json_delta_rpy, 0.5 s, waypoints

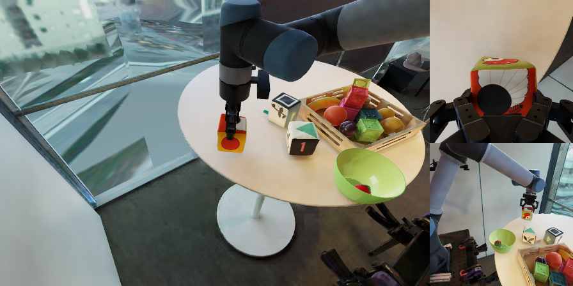R 663 168 106, -1 0 -100, -75 66 1, 68. Camera 320 451 501, 58 -38 -72, -55 -84 0

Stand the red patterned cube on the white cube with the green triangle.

{"arm": {"position": {"x": -105.6, "y": -196.0, "z": 94.6}, "rotation": {"roll": 0.0, "pitch": -0.1, "yaw": -2.2}, "grip": 0.34}}
